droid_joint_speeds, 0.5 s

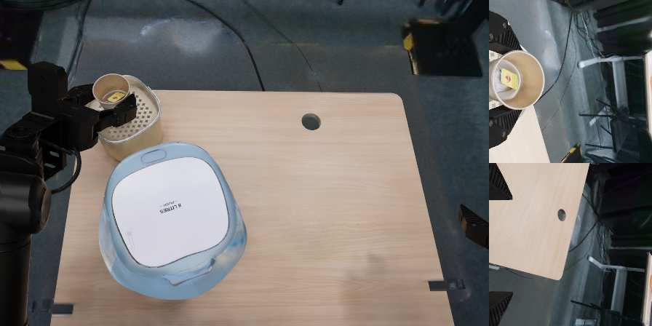R joints 27 -22 -50 -133 -9 53 61, 375 -461 212, 76 28 -59, 35 -94 1, 108. L joints -15 15 -1 -116 4 67 -21, 595 195 175, 78 -28 -57, -33 -94 0, 65. Camera 145 1 855, 41 -7 -91, -3 -100 7

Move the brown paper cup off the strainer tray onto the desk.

[0.00, 0.00, 0.00, 0.00, 0.00, 0.00, 0.00, 0.00, 0.33, 0.36, 0.28, -0.37, 0.19, -0.01, -0.45, 0.43]
